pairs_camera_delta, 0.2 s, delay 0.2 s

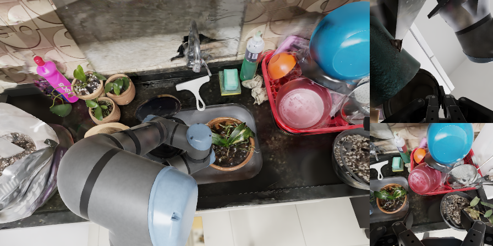R 418 -2 499, 10 -4 99, 100 -1 -10, 87. L -194 221 735, -87 37 -32, 47 41 -78, 7. Camera 895, -7 -41 -91

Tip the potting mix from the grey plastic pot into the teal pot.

R: grip=+1 | L: position x=+2 y=+0 z=+1 rotation rx=-0.1 ry=-1.2 rz=+0.6 grip=-7
